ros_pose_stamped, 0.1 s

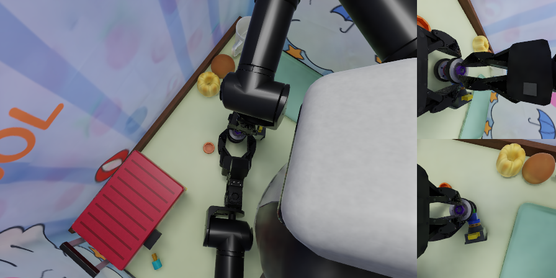R 230 -135 80, 3 -4 -100, -97 -26 -2, 22. L 230 -135 64, 43 -84 -33, -89 -46 0, 67. Camera 200 85 871, 12 -17 -98, -82 -58 0
right_pose: {position: {x: 0.2296, y: -0.1348, z: 0.0797}, orientation: {x: 0.792, y: -0.610, z: 0.026, w: 0.007}}
right_gripper: {position: 0.0222}
left_pose: {position: {x: 0.2301, y: -0.1345, z: 0.0639}, orientation: {x: 0.696, y: -0.426, z: 0.493, w: 0.300}}
left_gripper: {position: 0.0671}

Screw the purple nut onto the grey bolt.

right_pose: {position: {x: 0.2299, y: -0.1347, z: 0.0799}, orientation: {x: 0.792, y: -0.609, z: 0.026, w: 0.007}}
right_gripper: {position: 0.0199}
left_pose: {position: {x: 0.2293, y: -0.1327, z: 0.0591}, orientation: {x: 0.700, y: -0.429, z: 0.488, w: 0.297}}
left_gripper: {position: 0.0523}
